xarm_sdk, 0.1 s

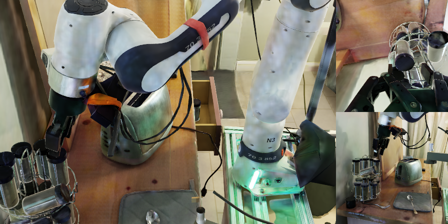R 495 290 272, 30 -4 -95, 12 99 -1, 59. Camera 213 959 874, 6 -80 -60, -100 -7 0
arm.set_servo_cartesian([495.2, 289.7, 271.9, -179.6, 17.4, 173.4])
arm.set_gripper_position(567)

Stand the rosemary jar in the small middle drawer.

arm.set_servo_cartesian([505.1, 288.3, 235.6, -180.3, 18.2, 173.3])
arm.set_gripper_position(570)
